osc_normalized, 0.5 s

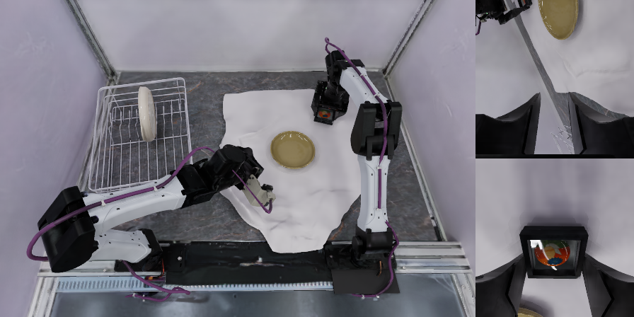R 513 -281 23, 26 -9 -96, -30 -95 1, 69. L 250 20 163, 54 -61 -58, -42 40 -81, 33. Camera -160 47 890, 49 0 -87, -1 -100 -1

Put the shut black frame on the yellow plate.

[-0.248, 0.201, 0.187, -0.002, 0.013, -0.002, -0.21, 0.000, -0.001, -0.005, 0.003, 0.002, 0.000, 0.18]
